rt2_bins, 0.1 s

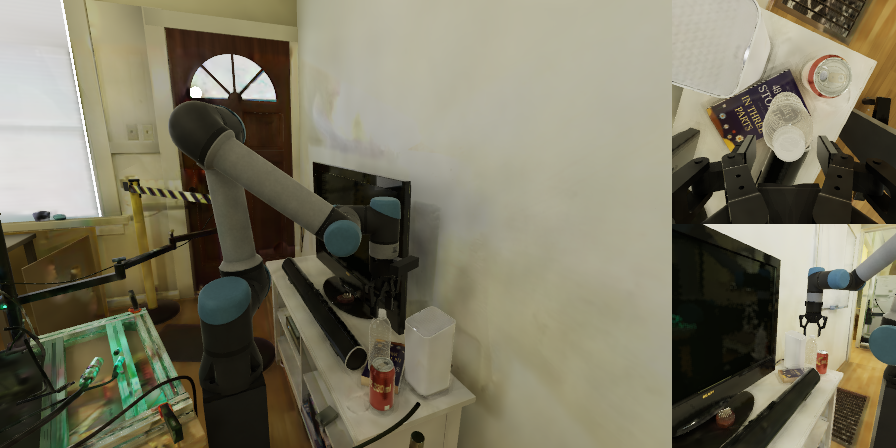R 395 -61 232, 0 0 -100, -94 -34 0, 54. Camera -44 -722 676, 40 88 -25, 91 -42 0

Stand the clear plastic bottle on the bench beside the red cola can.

0 128 128 128 128 128 128 93
